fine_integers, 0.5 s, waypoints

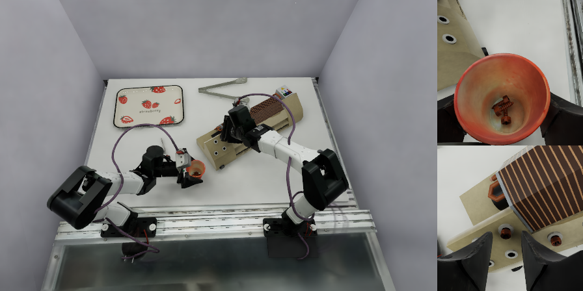R 340 -60 126, 63 32 -71, 11 -94 -33, 33. L 194 45 87, 14 -96 -23, -99 -15 1, 66. Camera -189 -6 958, 50 -3 -86, -1 -100 3
33979,-6041,12597,-26176,192,-9608,3332,19404,4532,8720,15031,-12801,11784,6560

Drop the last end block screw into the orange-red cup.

34008,-6078,12391,-26238,194,-9586,2676,19407,4532,8723,15009,-12807,11730,4000
